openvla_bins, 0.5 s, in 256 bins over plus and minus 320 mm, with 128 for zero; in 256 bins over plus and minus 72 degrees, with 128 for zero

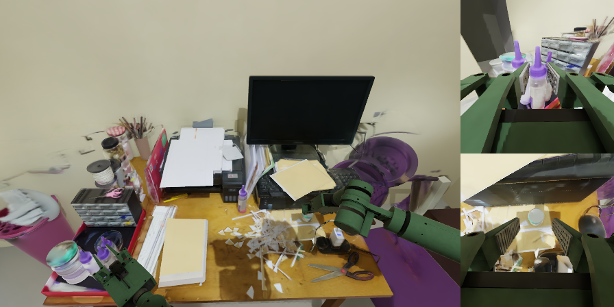R 324 227 851, 2 41 91, 100 1 -2, 59. L -393 312 680, -77 -21 60, 61 -50 61, 31. Base. Camera 802, 0 -78 -63

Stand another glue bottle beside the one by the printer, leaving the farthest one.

128 128 128 128 128 128 179 129 121 121 128 128 128 77 128 128 128
